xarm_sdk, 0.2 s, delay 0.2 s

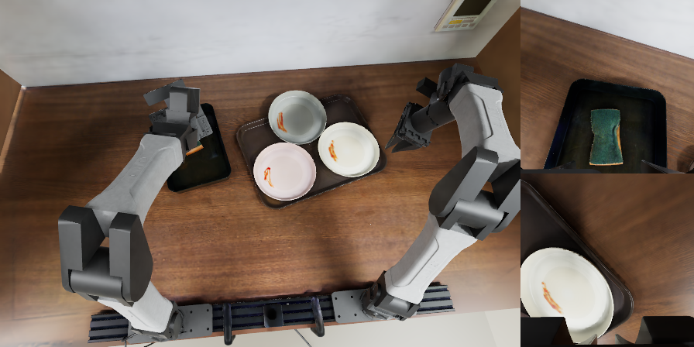R 384 -365 97, 18 20 -96, -47 -84 -26, 19. L 467 192 113, 65 26 -71, 38 -92 1, 72. Camera 69 21 787, 37 -3 -93, -9 -100 -1
right.set_servo_cartesian([384.4, -365.1, 97.3, -164.7, -3.0, -30.1])
right.set_gripper_position(223)
left.set_servo_cartesian([467.0, 192.0, 113.1, 179.3, -44.9, 23.0])
left.set_gripper_position(829)

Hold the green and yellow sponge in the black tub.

right.set_servo_cartesian([375.3, -360.3, 86.3, -164.2, 1.5, -31.5])
right.set_gripper_position(289)
left.set_servo_cartesian([466.3, 190.1, 97.6, 180.9, -43.9, 22.7])
